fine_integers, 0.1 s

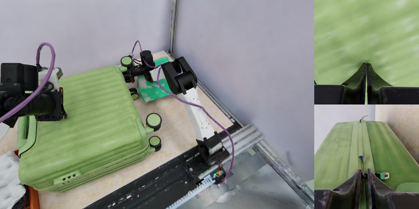R 547 -123 126, 34 94 -7, -3 -6 -100, 12. L 324 126 268, 54 -30 -79, -48 -88 0, 0. Camera -114 3 753, 52 -29 -80, -49 -87 0
54715,-12313,12568,-16183,2882,-2626,1166,32367,12623,26843,27383,-7063,9371,0

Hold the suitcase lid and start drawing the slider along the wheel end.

55045,-13649,13858,-16160,3821,-3814,478,31981,12811,25276,27731,-7164,8704,0
